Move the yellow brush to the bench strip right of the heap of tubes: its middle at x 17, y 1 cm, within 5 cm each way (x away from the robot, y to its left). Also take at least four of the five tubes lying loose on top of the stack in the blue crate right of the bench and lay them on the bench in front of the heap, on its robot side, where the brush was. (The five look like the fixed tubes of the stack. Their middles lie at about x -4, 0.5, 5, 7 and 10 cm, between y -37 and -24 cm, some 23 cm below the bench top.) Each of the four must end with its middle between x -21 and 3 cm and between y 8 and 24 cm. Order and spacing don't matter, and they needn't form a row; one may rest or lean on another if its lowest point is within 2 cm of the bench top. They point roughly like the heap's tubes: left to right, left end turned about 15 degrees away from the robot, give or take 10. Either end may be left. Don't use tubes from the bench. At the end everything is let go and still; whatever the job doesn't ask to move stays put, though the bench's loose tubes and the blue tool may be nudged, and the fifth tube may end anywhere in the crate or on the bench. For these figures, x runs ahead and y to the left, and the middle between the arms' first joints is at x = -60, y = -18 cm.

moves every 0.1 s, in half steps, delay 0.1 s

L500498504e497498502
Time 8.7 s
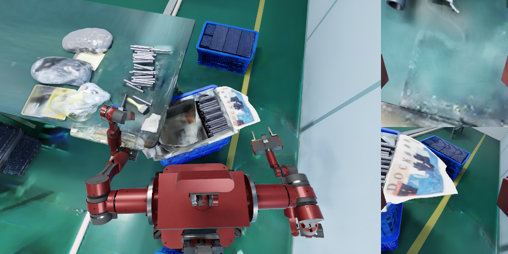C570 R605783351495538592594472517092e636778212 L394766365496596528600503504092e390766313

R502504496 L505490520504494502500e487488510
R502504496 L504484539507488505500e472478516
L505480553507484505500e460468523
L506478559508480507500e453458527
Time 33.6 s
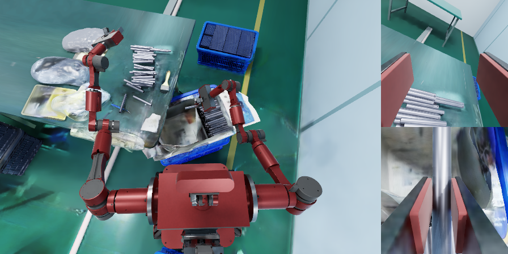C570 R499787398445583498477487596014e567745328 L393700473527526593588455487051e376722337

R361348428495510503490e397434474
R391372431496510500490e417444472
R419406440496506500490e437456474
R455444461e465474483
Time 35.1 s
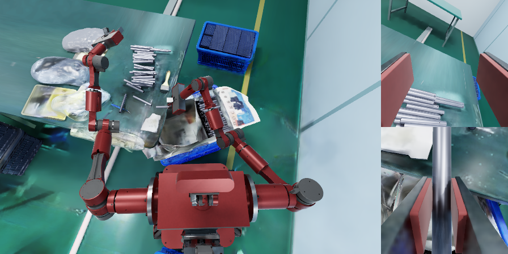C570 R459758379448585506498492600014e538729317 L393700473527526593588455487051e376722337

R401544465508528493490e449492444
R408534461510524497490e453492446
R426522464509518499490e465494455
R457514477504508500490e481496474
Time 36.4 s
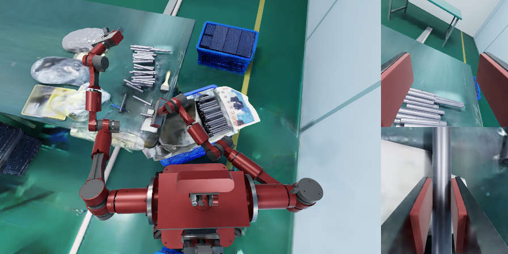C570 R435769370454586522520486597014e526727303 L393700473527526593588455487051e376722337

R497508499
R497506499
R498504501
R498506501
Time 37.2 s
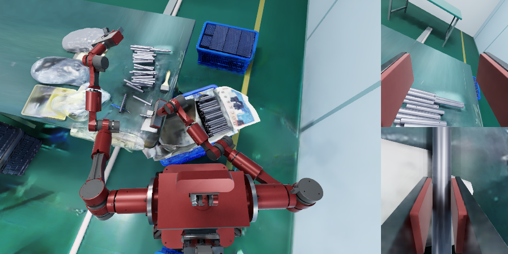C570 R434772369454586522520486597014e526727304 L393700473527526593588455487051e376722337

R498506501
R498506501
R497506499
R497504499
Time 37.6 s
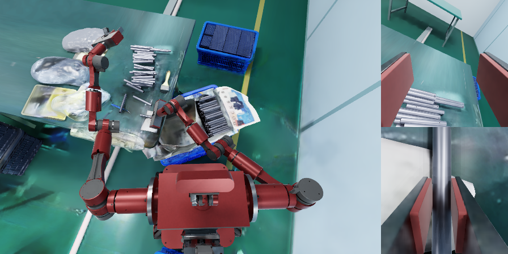C570 R433773370454586523520485597014e526726304 L393700473527526593588455487051e376722337

hold
Re495500491
Re495502491
hold
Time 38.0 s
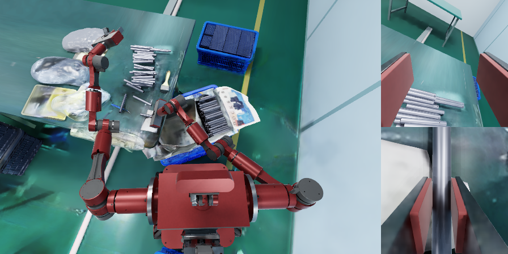C570 R434773371454586523521485597014e526726304 L393700473527526593588455487051e376722337

hold
hold
hold
R500500500500500500514
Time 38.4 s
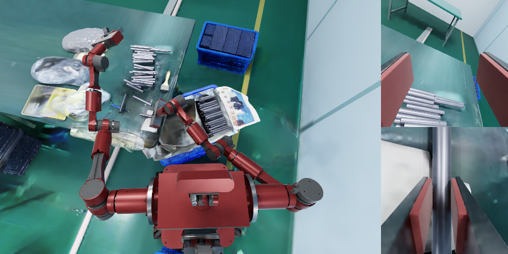C570 R433773370454586523521485597014e526726304 L393700473527526593588455487051e376722337

R500500500500500500509
hold
hold
hold
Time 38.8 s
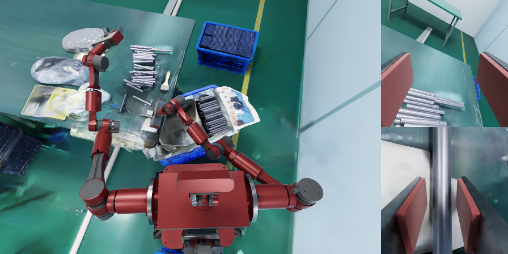C570 R433773370454586523521485597024e526726304 L393700473527526593588455487051e376722337

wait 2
R506490499
R510480497
R510476497
R511476496
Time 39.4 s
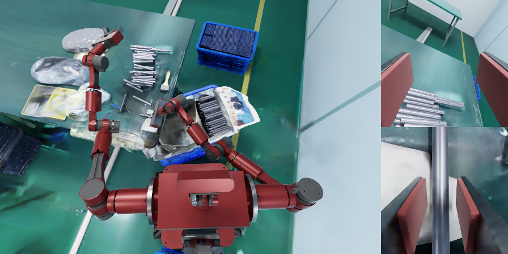C570 R434770370454586523521486597023e525726303 L393700473527526593588455487051e376722337

R505486497
hold
hold
hold
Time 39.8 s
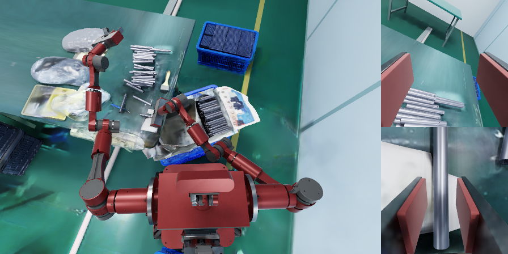C570 R435767370454586523521486597023e526727302 L393700473527526593588455487051e376722337

hold
R512498505500498500500e504506502
R537492516501488497500e515512519
R563486526500476496500e530514536
R582480531501468495500e540516546
R584476525502464496500e542518545
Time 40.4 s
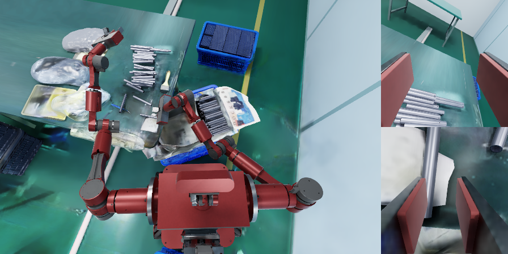C570 R445765373454587517507485599023e529729306 L393700473527526593588455487051e376722337

R572478516502470499500e538516538
R547486510503482501500e526512522
R519496505502492499500e509506508
R504500502
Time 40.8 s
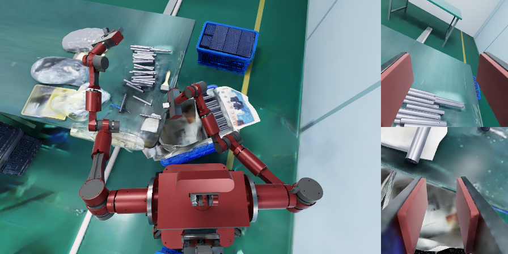C570 R458761376452587510488482598023e536732313 L393700473527526593588455487051e376722337

hold
hold
hold
R508508507e506506503
R528532528501496502500e522516515
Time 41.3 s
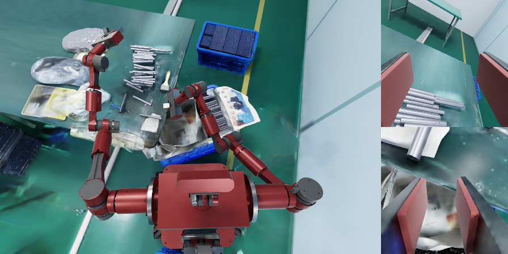C570 R458762376452587509487483598023e538733315 L393700473527526593588455487051e376722337

R554564554503490501500e545526530
R582594575504488500500e567536540
R610616587504488500500e585544543
R637632590504488500500e599548544
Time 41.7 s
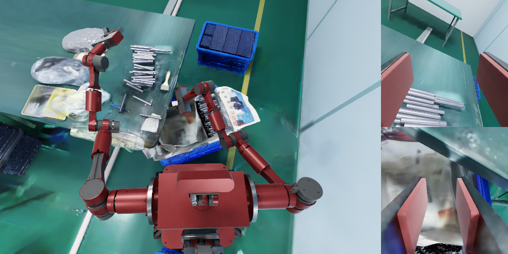C570 R471777389451587508479479595023e548738320 L393700473527526593588455487051e376722337

R658642586506488499500e612552537
R677644578506492499500e618552529
R679636563506494499500e615548519
R679626549506498499500e610542511
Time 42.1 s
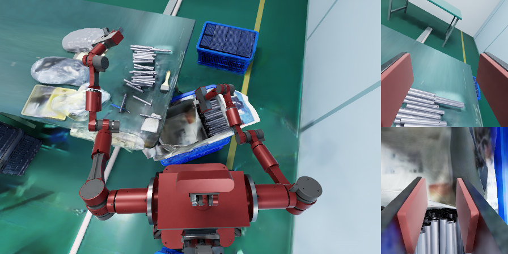C570 R505806406451587508469475592023e570748328 L393700473527526593588455487051e376722337

R657604532506500499500e592534503
R625576520e571524499
R575546510501500497500e542510501
R529516502e516506500
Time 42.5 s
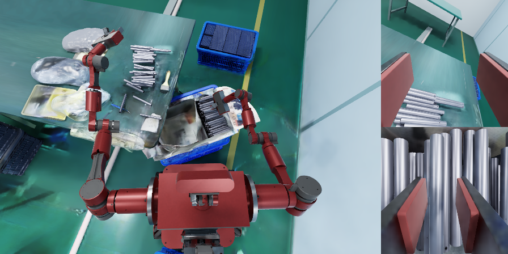C570 R536828412452587510467472590023e588755329 L393700473527526593588455487051e376722337

R504502500
hold
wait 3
R500504500
R501508502
